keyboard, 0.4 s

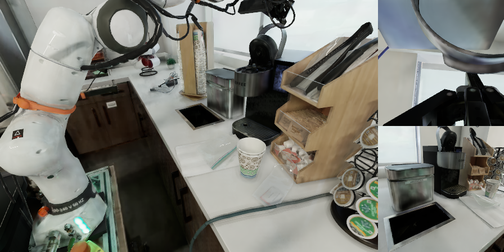R 365 43 824, 60 72 34, -50 1 87, 0. Camera 487, -4 50 87, 100 9 0

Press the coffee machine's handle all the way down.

> a29 f1 s18
